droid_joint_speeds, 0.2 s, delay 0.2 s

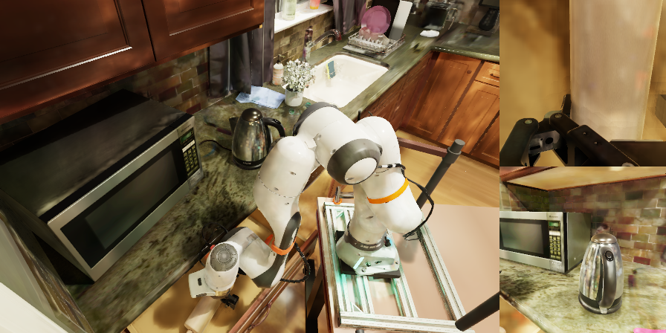R joints 21 26 2 -133 -32 163 -13, 490 207 -146, 15 -10 -98, -89 41 -18, 81. Camera 344 591 843, 6 -72 -69, -100 -9 0

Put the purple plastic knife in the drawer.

[0.00, -0.01, 0.00, -0.01, 0.00, 0.00, 0.00, 0.07]
